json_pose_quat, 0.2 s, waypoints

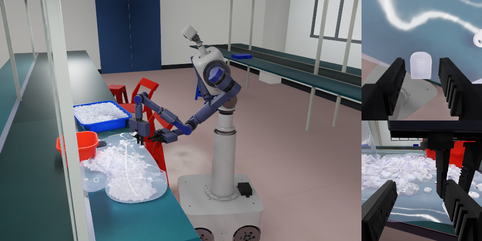R 480 212 72, 85 53 1, 53 -85 1, 36. L 555 205 50, 0 0 -100, 69 -73 0, 28. Base. Camera 431 2064 872, -7 -94 -34, -100 7 0
{"right": {"position": [0.480, 0.212, 0.072], "rotation": [0.195, -0.676, -0.198, -0.682], "gripper": 0.036}, "left": {"position": [0.555, 0.205, 0.050], "rotation": [0.001, -0.929, -0.369, -0.002], "gripper": 0.028}, "base": [0.000, 0.000, 0.000]}

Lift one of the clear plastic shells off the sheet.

{"left": {"position": [0.555, 0.206, 0.042], "rotation": [0.000, -0.929, -0.370, -0.002], "gripper": 0.027}, "base": [0.000, 0.000, 0.001]}
